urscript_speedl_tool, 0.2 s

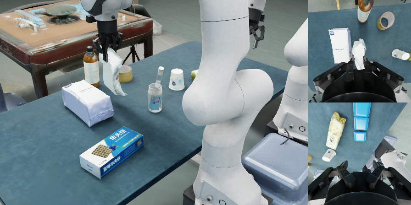R 394 546 1388, -23 88 -41, 88 0 -48, 85. L -176 527 1228, 1 100 1, 78 -1 63, 27. Camera 758, 0 52 86, 100 0 0

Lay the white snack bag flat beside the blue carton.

speedl(in_tool([0.000, 0.000, 0.000, 0.00, 0.00, 0.00]), a=5) # right
rq_move(1) # right
speedl(in_tool([0.000, 0.000, 0.000, 0.00, 0.00, 0.00]), a=5) # left
rq_move(254) # left
